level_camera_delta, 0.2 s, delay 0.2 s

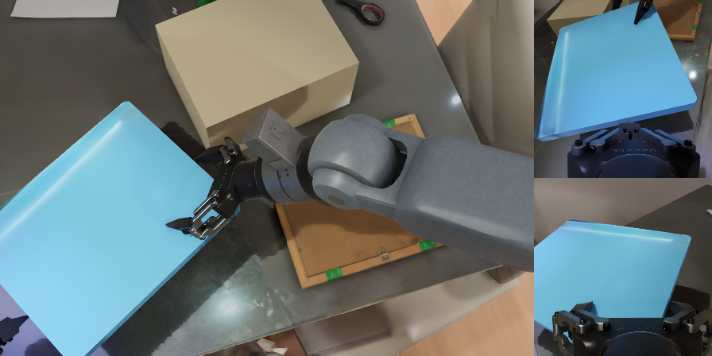R -120 871 321, -73 67 12, 29 15 94, 103. L -316 875 149, 40 72 56, 62 23 -75, 0. Camera 1028, 0 93 37, 100 0 0

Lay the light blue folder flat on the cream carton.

R495473487498498502497 L512469517502505498500
